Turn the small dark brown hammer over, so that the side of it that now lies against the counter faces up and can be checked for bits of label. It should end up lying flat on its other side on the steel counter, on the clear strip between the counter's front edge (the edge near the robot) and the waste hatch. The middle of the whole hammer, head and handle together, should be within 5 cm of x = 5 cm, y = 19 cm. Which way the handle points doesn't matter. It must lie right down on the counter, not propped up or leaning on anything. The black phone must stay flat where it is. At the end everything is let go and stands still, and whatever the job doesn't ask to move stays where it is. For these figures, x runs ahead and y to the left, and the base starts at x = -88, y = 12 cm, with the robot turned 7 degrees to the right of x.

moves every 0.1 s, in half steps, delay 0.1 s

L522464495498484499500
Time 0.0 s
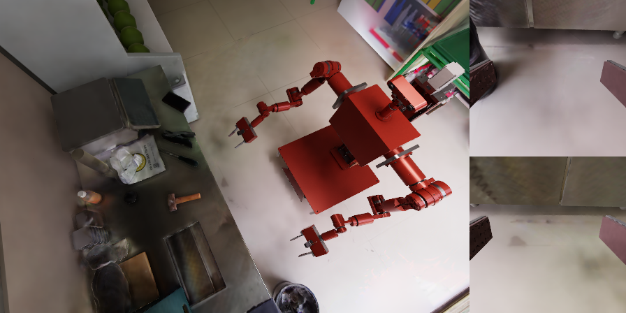C569 R496853411432566468455497589094e606814468 L594868238433568470456496590094e709816287 E500523

R499498497 L544434492498468499500
R499498497 L551424491498464499500
L553424492496464498500
L551424491497464501500e487496542
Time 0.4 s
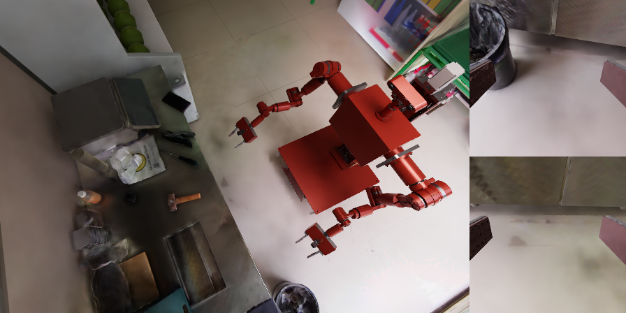C569 R496853411432566468455497589094e606813468 L602853235442567454437498578094e706816300 E500523

L550426492497464501500e486498520
L550424492496466498500
L548422492496466498500
R500494500 L546418491498466499500e470440535
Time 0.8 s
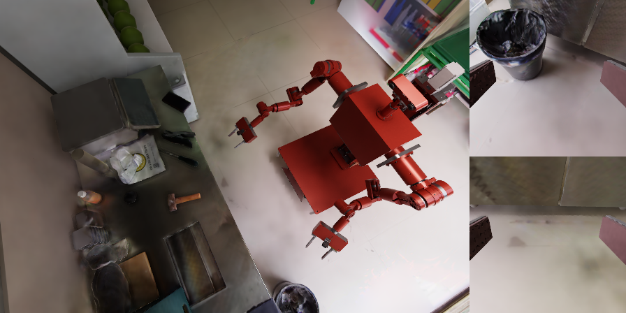C569 R495852411432566469456497590094e607811468 L614837232458566438418500557094e701812309 E500523

L544416490498466499500e473444511
R500504500 L542416486496466498500
R500512500 L535416486498466499500
R500516500 L532418484498464499500e434484471
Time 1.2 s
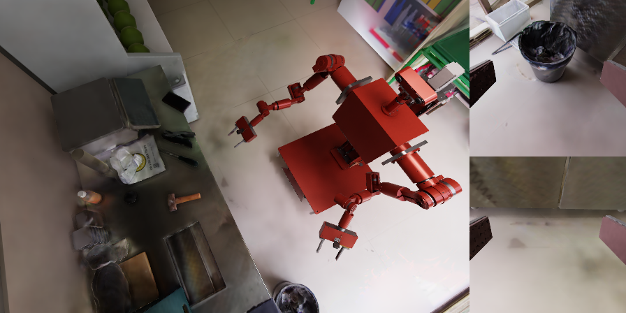C569 R495850411432566469455496589094e607803468 L625819229477565427405502531094e693801314 E500523

R502516501 L526418481496466500500e425496454
R502518501 L522418477496466500500
R500516500 L520416476496464498500e402480459
R500510500 L515416474496464498500e402474441
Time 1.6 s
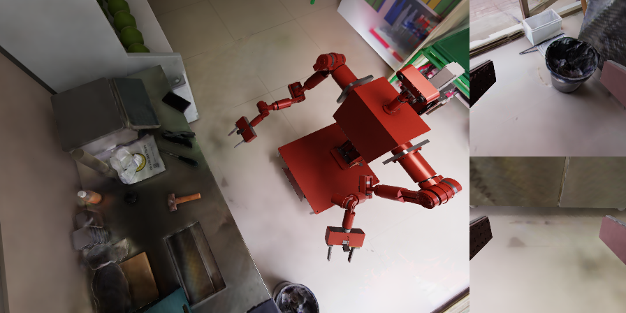C569 R495851411432566469456496590094e607801469 L631801225499563423400502503094e677796307 E500523

R500504500 L512416470496466500500
R500504500 L510416469496466500500
L505418469496466498500e415450423
L500416467496464498500e420442407
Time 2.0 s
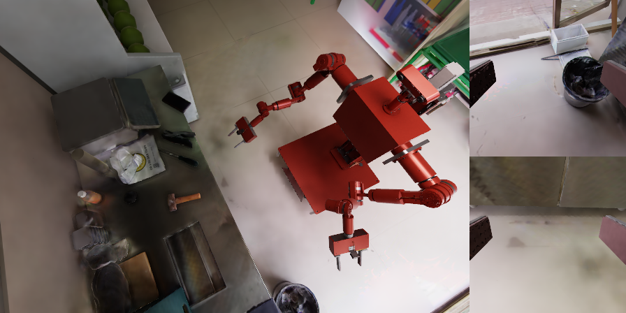C569 R495852411432566469456496589094e607801469 L635784219521562424403502475094e658787296 E500523

L500414462496464500500
L497416463496466500500
L494416462496466498500e440414425
L492414461498466499500e447404424
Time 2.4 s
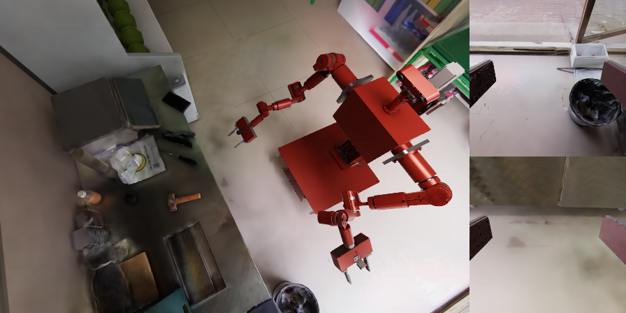C569 R495852411432566469456496589094e607801469 L635763210544559432416501446094e642768278 E500523

L495416460498464499500
L494416462496464498500
L494416462496466498500
L492416461498466499500
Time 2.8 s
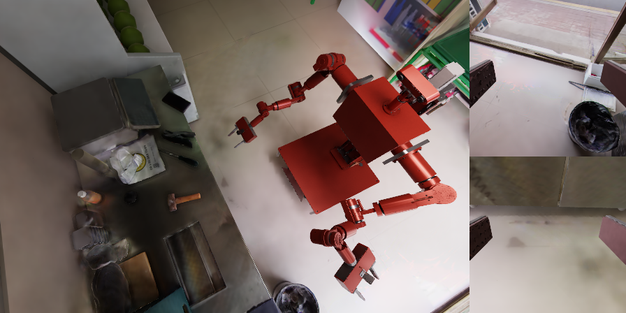C569 R495852411432566469456496589094e607801469 L635748203560557445432500426094e634747266 E500523

L487424465497478501500
L495452478498484499500
Re500470500 L502484490502490496500e516450461
R500496500e500480500 L499500497505498498500
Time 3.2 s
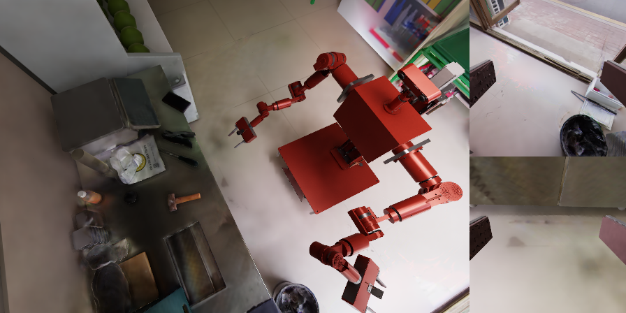C569 R495853411432566469456496589094e607799469 L634735197569557455447497415094e634724256 E500523

hold
R500508500 L496502498
R500508500 L496502498
R502506501 L496502498
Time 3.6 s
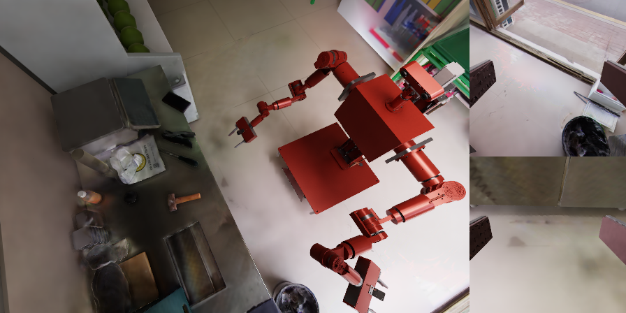C569 R496852411432566469455496589094e607797468 L634734197569557456448498415094e635721254 E500523

R500504500
hold
Le497506505
Le497506507
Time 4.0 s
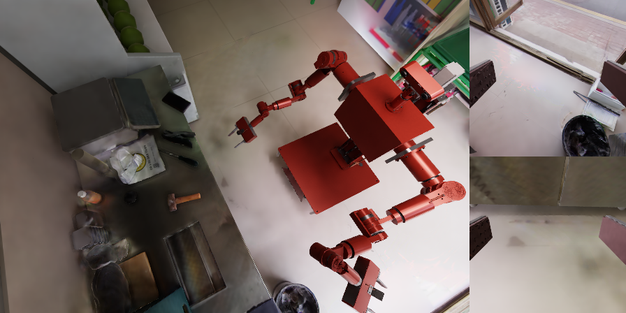C569 R495852411432566469455496589094e607797468 L633734197569557456447498415094e635721254 E500523

Le497506507
B504498496
B508495491
B512492487
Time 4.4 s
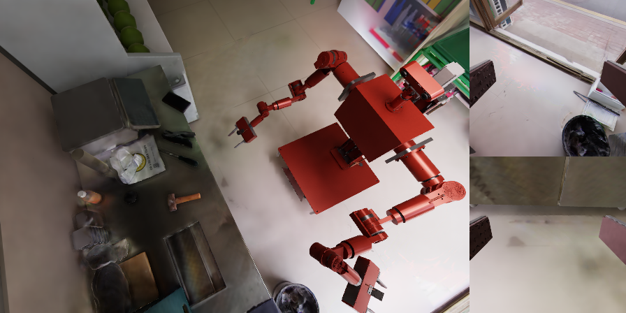C569 R495852412432566469456496590094e607797469 L633735197569557456447499415094e634721254 E500523

B515490485
B516490484
B516490484
B516490484
